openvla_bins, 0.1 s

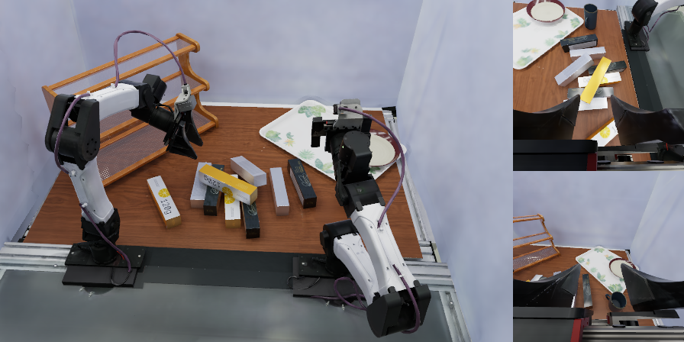R 199 -120 1143, -2 -80 60, 100 -5 -3, 86. L -169 -70 1282, 89 41 19, -11 60 -79, 62. Camera 1005, 1 -74 -67

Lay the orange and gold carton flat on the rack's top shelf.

128 128 128 128 128 128 255 135 132 132 131 137 139 180
